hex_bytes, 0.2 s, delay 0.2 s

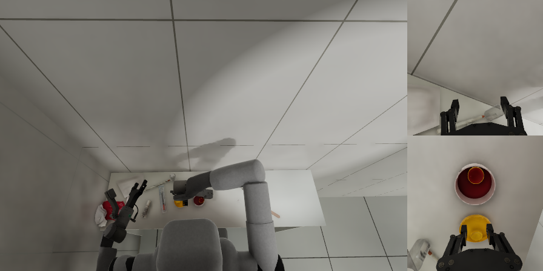R -72 1140 233, 0 100 0, 4 0 -100, 34. L -306 1067 296, 23 24 94, 73 -69 0, 71. Camera 1192, 2 88 48, 100 -2 0

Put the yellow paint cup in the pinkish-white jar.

79680084080080080083C800800800800800800001
